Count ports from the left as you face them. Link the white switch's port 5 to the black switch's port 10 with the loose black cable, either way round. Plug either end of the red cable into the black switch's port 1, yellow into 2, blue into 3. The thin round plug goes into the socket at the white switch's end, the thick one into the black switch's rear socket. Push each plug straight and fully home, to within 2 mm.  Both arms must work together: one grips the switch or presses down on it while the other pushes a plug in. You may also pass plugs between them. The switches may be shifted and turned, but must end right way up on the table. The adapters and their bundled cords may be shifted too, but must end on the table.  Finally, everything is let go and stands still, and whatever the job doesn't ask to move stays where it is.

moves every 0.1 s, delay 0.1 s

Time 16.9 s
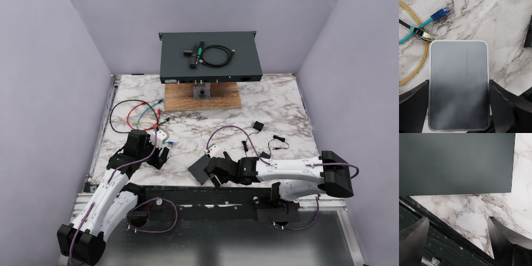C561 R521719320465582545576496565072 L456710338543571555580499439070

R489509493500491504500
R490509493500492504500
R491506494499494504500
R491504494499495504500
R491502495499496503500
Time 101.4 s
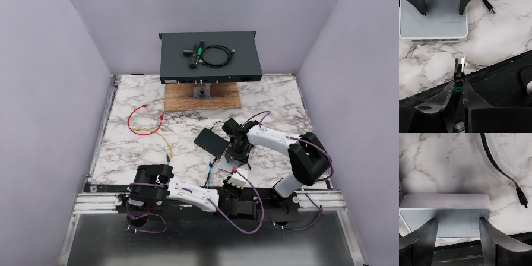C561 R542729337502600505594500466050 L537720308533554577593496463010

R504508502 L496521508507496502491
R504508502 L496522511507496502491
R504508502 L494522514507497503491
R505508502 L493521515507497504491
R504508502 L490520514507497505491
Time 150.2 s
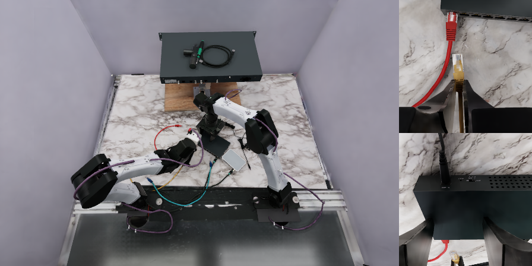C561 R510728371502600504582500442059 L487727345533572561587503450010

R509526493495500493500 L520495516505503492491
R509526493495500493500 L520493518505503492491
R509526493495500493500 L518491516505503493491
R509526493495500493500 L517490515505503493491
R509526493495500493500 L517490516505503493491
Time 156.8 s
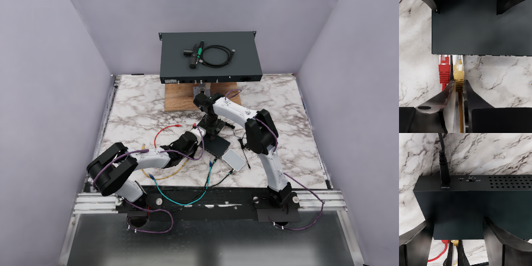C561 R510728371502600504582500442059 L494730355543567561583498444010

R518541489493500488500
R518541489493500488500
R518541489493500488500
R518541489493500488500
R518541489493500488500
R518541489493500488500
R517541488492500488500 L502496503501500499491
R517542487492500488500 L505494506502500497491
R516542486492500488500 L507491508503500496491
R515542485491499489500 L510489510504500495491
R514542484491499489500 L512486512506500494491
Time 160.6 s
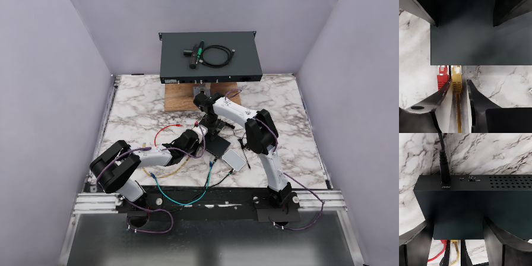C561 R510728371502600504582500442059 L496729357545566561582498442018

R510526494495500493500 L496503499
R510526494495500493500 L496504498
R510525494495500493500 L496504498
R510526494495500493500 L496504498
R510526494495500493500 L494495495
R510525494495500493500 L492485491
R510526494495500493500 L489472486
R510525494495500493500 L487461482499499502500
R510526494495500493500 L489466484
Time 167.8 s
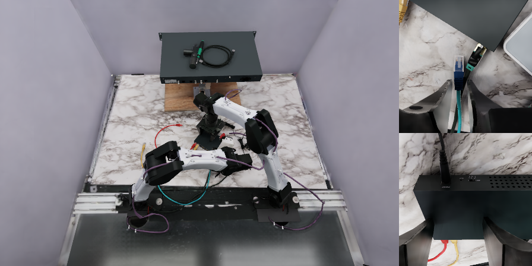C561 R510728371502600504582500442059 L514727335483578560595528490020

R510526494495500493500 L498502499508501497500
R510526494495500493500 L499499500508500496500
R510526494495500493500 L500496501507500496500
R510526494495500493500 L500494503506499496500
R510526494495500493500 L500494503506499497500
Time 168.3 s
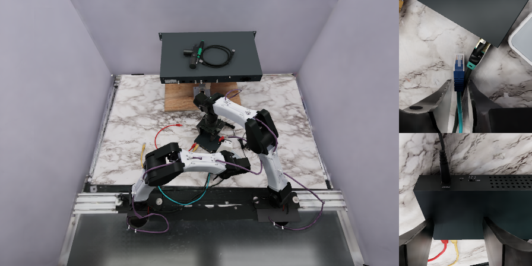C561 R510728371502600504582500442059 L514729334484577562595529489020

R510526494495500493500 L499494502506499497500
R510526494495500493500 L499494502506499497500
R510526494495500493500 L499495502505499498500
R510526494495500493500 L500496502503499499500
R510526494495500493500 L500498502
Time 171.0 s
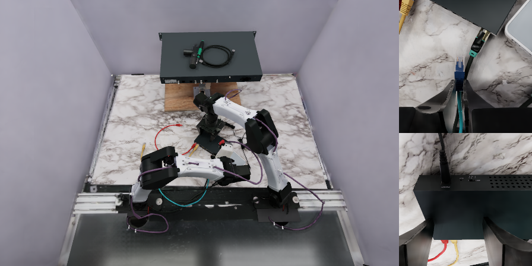C561 R510728371502600504582500442059 L514724330488571570596527490010

R510526494495500493500 L495487504504499500491
R510526494495500493500 L496491505503499500491
R510526494495500492500 L497492505503499500491
R510526494495500492500 L498492504503499500491
R510525494495500493500 L498492504
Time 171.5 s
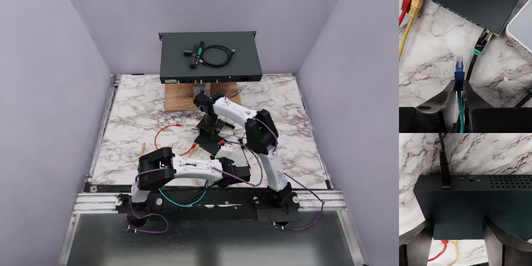C561 R510728371502600504582500442059 L513722330488569572596527490010

R510526494495500493500 L499493503
R510526494495500493500 L501494503
R510526494495500493500 L502497502
R510526494495500493500 L502499501
R510526494495500493500 L503499500
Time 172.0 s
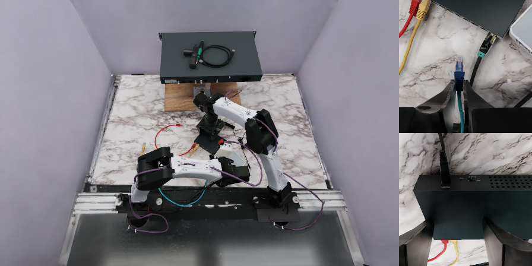C561 R510728371502600504582500442059 L512720331487567573596528491010

R510526494495500492500 L503499500
R510526494495500493500 L503499500
R510525494495500493500 L503500500
R510526494495500493500 L503500500
R510526494495500493500 L502500500
R510526494495500493500
R510525494495500493500
R510526494495500493500
R510526494495500493500
R510526494495500493500 L493499506503506495491
R510525494495500493500 L485498511506512491491
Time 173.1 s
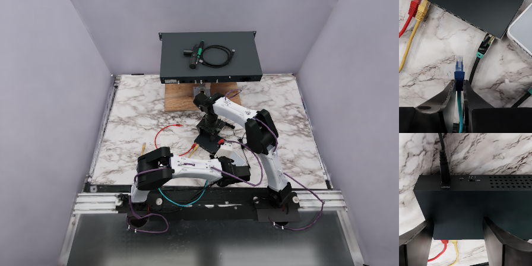C561 R510728371502600504582500442059 L513720331488567573596527491010

R510526494495500493500 L477496515509517487491
R510526494495500493500 L480491519510520485491
R510526494495500493500 L488491522512522484491
R510525494495500493500 L491493523513523485491
R510526494495500492500 L491494522514525485491
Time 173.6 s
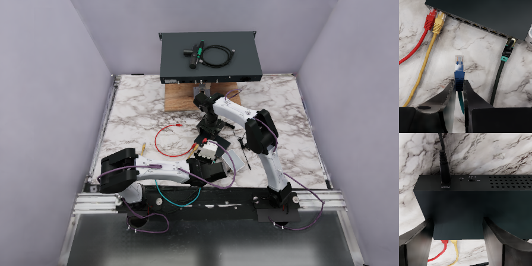C561 R510728371502600504582500442059 L500718335511560579596513477010

R510526494495500493500 L493493520513526484491
R510526494495500493500 L498494517512526484491
R510526494495500493500 L503494515512527485491
R510525494495500493500 L511504510509523489491
R510526494495500493500 L516514506507520492491
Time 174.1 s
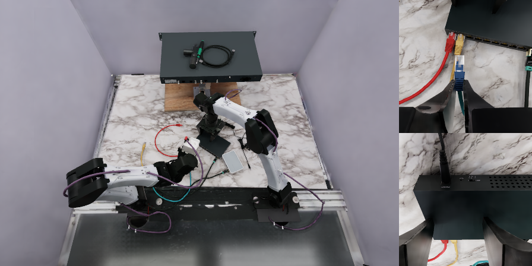C561 R510728371502600504582500442059 L490719343534546582592502461010

R510526494495500493500 L521517504506517494491
R510526494495500493500 L519519504504513496491
R510526494495500493500 L516512502504511496491
R510526494495500493500 L515507503503509496491
R510526494495500493500 L512505504503508496491
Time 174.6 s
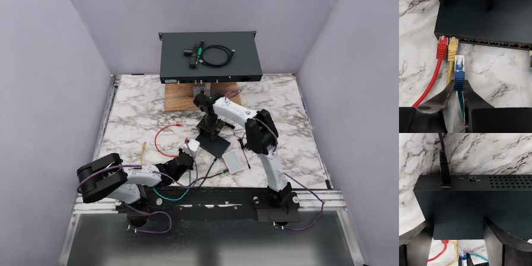C561 R510728371502600504582500442059 L493725346543542580588500453010

R510525494495500493500 L509507506502507497491
R510526494495500493500 L507506503502507498491
R510526494495500493500 L507505502502508498491
R510526494495500493500 L507506502502508499491
R510526494495500493500 L507508503501507500491
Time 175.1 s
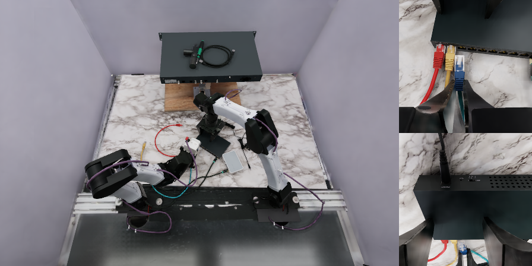C561 R510728371502600504582500442059 L495726349545540580588498452010

R510526494495500493500 L506510503501507500491
R510526494495500493500 L506506501501507500491
R510526494495500493500 L505506499501507501491
R510525494495500493500 L504506497500507502491
R510526494495500493500 L504507496500507502491
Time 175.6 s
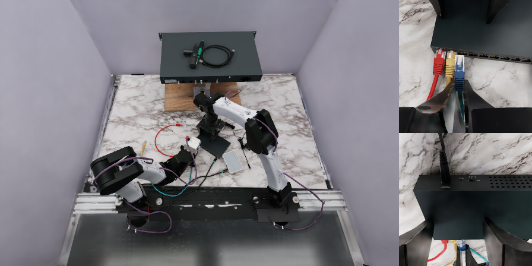C561 R510728371502600504582500442059 L495727351546538580587497452010

R510526494495500493500 L504507496500507502491
R510526494495500493500 L504506496500506502491
R510526494495500493500 L503506496500506502491
R510526494495500493500 L502505496500504501491
R510526494495500493500 L501504496499503501491
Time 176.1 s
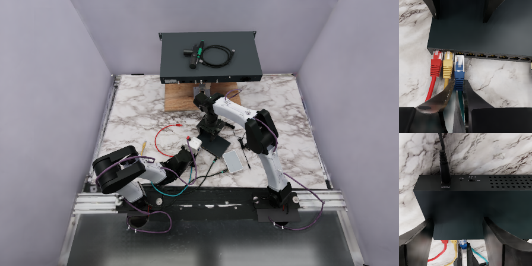C561 R510728371502600504582500442059 L496728351548538579586499448010

R510526494495500493500 L499504497
R510526494495500493500 L498503497
R510525494495500493500 L497503498
R510525494495500493500 L497503498
R510526494495500493500 L497503498
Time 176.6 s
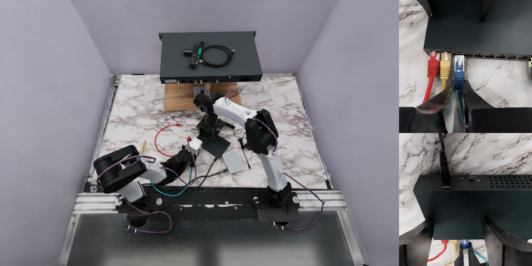C561 R510728371502600504582500442059 L497728351549538578585499447010

R510526494495500492500 L498503498
R510526494495500493500 L498502498
R510526494495500493500 L499502498
R510525494495500493500 L499502498
R510526494495500493500 L499502499
R510525494495500493500 L499501499
R510526494495500493500
R510526494495500493500
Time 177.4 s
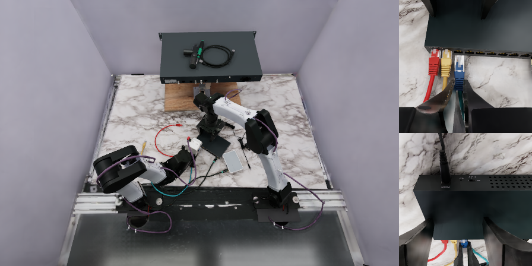C561 R510728371502600504582500442059 L496729350549539578585499447010

R510526494495500492500
R510525494495500493500
R510526494495500493500
R511528493495500492500 L500500500500500498491
R512530493495500491500 L499500500499500496491
R513532492494500491500 L499499500498500495491
R514534492494500490500 L500498500498501494491
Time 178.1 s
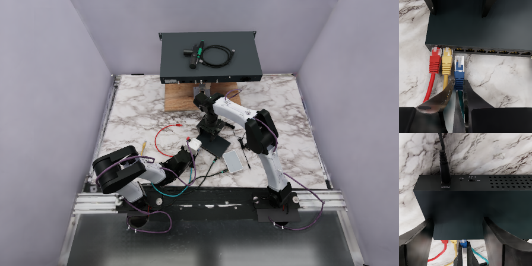C561 R510728371502600504582500442059 L495729350549539578585499447010

R515536491494500489500 L501497500498501494491
R516538490493500489500 L501496499498501494491
R517540490493500488500 L502496499498501494491
R518541489493500488500 L502496499498501493491
R518541489492500488500 L502496500499501495491
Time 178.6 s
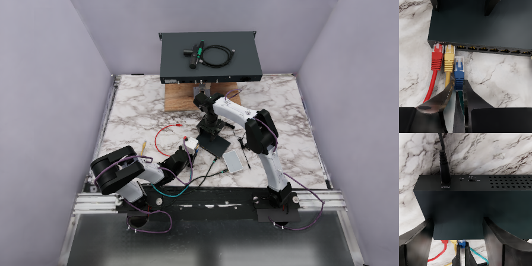C561 R510728371502600504582500442059 L494729350551540577585493448010

R518541489492500488500 L503496500500501496491
R518541489493500488500 L504496502500501497491
R518541489493500488500 L505496503500501497491
R518541489493500488500 L505496504501501497491
R518541489492500488500 L506496505
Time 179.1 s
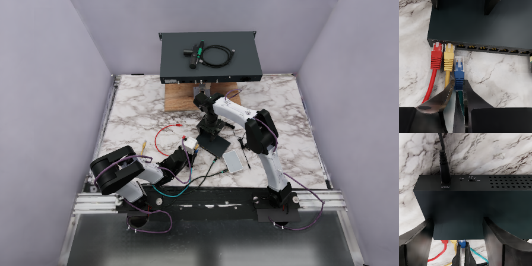C561 R510728371502600504582500442059 L494729350552540576584490447010

R518541489492500488500 L506497506
R518541489493500488500 L507497507
R518541489493500488500 L506497507
R518541489493500488500 L506495507
R518541489493500488500 L506494507
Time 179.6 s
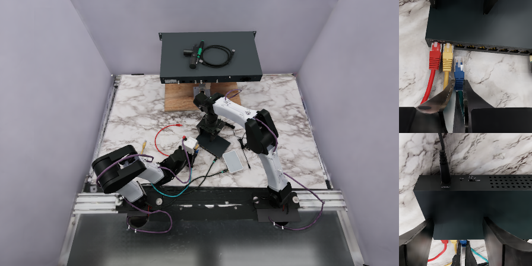C561 R510728371502600504582500442059 L495730350553540575584489447010

R518541489493500488500 L506494507
R518541489492500488500 L506494507
R518541489493500488500 L506494507
R518541490493500488500 L506494506
R518541489493500488500 L505494506
R518541489492500488500 L503494505
R518541489493500488500 L502495504
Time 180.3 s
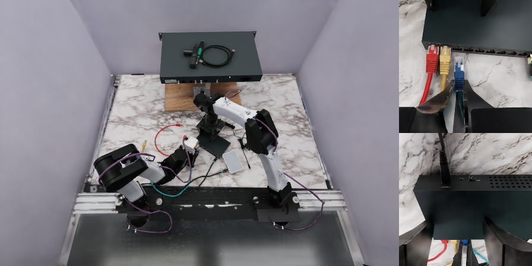C561 R510728371502600504582500442059 L496730350554540575583489446010

R518541489493500488500 L501495503
R518541489493500488500 L502495503
R518541489492500488500 L501495503
R518541490493500488500 L501496503
R518541489493500488500 L500497502
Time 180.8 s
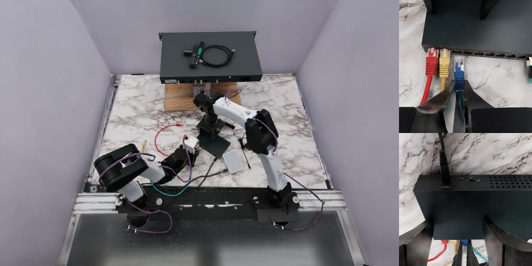C561 R510728371502600504582500442059 L496729351554539575583488446010

R518541489493500488500 L500498501
R518541489493500488500
R518541489493500488500
R518541489492500488500
R518541489493500488500
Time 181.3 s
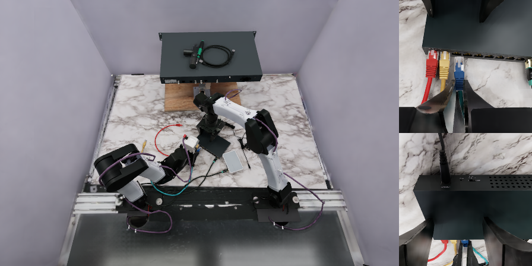C561 R510728371502600504582500442059 L496729351554538575583488446010

R518541489493500488500 L499500501
R518541489492500488500 L498500501
R518541489492500488500 L498500501
R518541489493500488500 L498499502
R518541489493500488500 L498499501
R518541489493500488500 L498499501
R518541489492500488500
R518541489492500488500
R518541489493500488500
R518541489493500488500
R518541489493500488500
R518541489493500488500
R518541489493500488500
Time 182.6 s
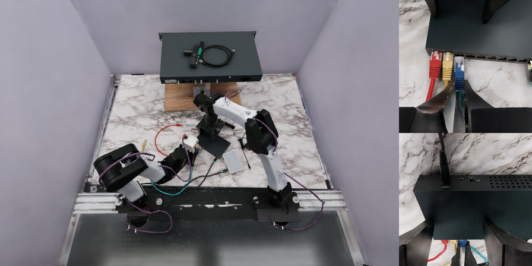C561 R510728371502600504582500442059 L496729352553537576584488447010

R518541489493500488500
R518541489492500488500
R518541489492500488500 L500502499
R518541489493500488500 L500502499
R518541489493500488500 L500502499
R518541489493500488500
R518541489493500488500
R518541489493500488500
R518541489493500488500
R518541489493500488500
R518541489492500488500
R518541489493500488500
R518541489493500488500
R518541489493500488500 L500501499500501499491
R518541489492500488500 L500501498
R518541489492500488500 L499501498501501499491
R518541489493500488500 L499501498502500499491
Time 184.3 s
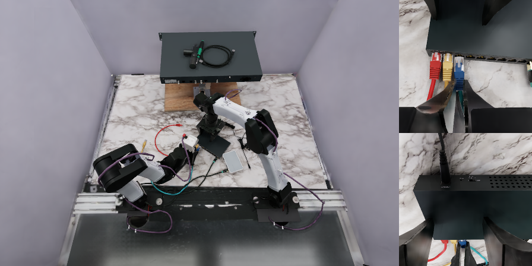C561 R510728371502600504582500442059 L496728352554537575583488446010

R518541489493500488500 L498501498
R518541489493500488500 L498502498503500499491
R518541489493500488500 L497502498503500500491
R518541489493500488500 L497502498503499500491
R518541489493500488500 L497501498
